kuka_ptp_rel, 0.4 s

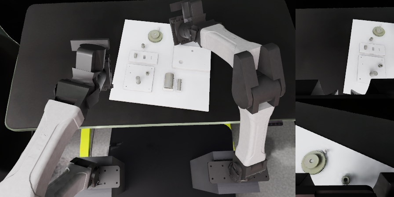R joints 16 126 92 -14 0 0, 521 -95 40, 64 20 -74, 29 -96 0, 40. L joints -17 66 53 -34 -12 -11, 295 188 160, 70 1 -71, -1 -100 -2, 25. Camera -8 54 786, 35 -1 -94, -4 -100 0

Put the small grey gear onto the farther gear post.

R: PTP_REL {A1 0.00, A2 2.26, A3 1.89, A4 0.34, A5 0.01, A6 0.01}
L: GRIP(25.2)
